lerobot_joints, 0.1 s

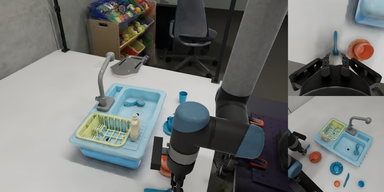R joints -173 -58 145 -180 -90 352, 335 177 46, 4 1 -100, 26 -96 0, 38. Camera 282 541 642, 31 -75 -59, -92 -39 0
{"j1.pos": -173.1, "j2.pos": -58.3, "j3.pos": 145.4, "j4.pos": -179.8, "j5.pos": -89.7, "j6.pos": 351.6, "grip.pos": 45}

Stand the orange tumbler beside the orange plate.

{"j1.pos": -173.3, "j2.pos": -64.4, "j3.pos": 145.7, "j4.pos": -174.2, "j5.pos": -89.7, "j6.pos": 351.5, "grip.pos": 68}
